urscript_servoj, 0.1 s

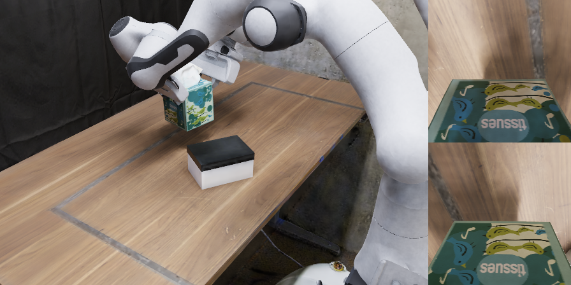R joints 7 36 7 -97 40 140 131, 684 -43 170, 12 51 -85, -97 24 0, 47. L joints -5 47 -1 -75 -33 113 -22, 711 85 172, -13 -51 -85, 97 -23 0, 46. Camera -66 1006 701, 49 -72 -50, -83 -56 0
servoj([0.1154, 0.6220, 0.1255, -1.6989, 0.6929, 2.4472, 2.2898]) # right
rq_move(101) # right
servoj([-0.0907, 0.8155, -0.0227, -1.3083, -0.5826, 1.9735, -0.3810]) # left
rq_move(103) # left

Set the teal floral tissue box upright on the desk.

servoj([0.1010, 0.7198, 0.1251, -1.6064, 0.6841, 2.4315, 2.2521]) # right
rq_move(103) # right
servoj([-0.0982, 0.9091, -0.0317, -1.2236, -0.5936, 2.0015, -0.4010]) # left
